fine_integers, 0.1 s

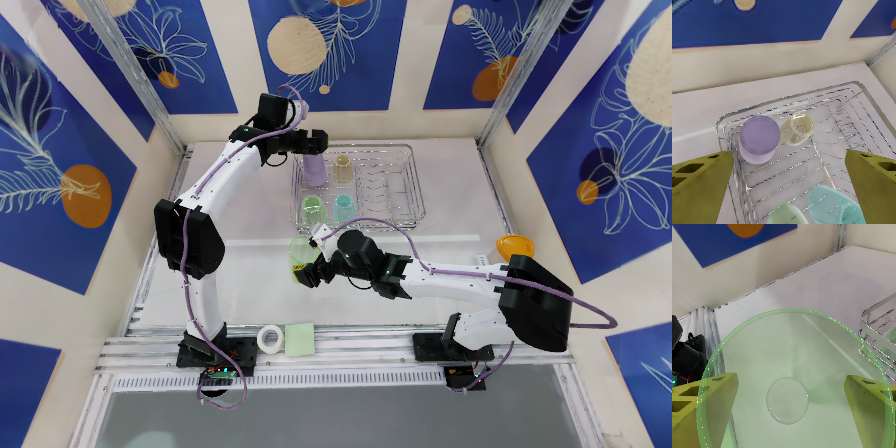R 197 70 169, 37 83 -42, 86 -48 -20, 79. L 520 62 250, 64 -46 -62, -38 -89 26, 89. Camera -118 -7 854, 51 0 -86, -2 -100 -1
19695,6981,16907,-19539,-9829,-10810,7883,51963,6196,24978,24870,-3502,10838,8854

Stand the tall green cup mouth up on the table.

20103,8973,14993,-20009,-11176,-10812,3751,52889,7316,20912,26617,-4243,10175,8744
